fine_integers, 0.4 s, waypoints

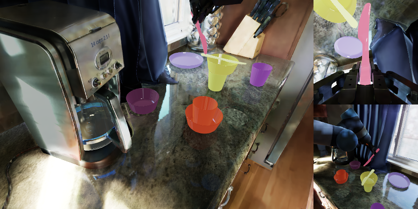R 622 -118 277, 52 -26 -81, 43 90 -1, 17. Camera 254 528 430, 53 -60 -59, -75 -66 -1
62212,-11820,27670,5589,24671,-1975,1727

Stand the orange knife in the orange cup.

48257,3889,26390,8940,20464,-4597,0
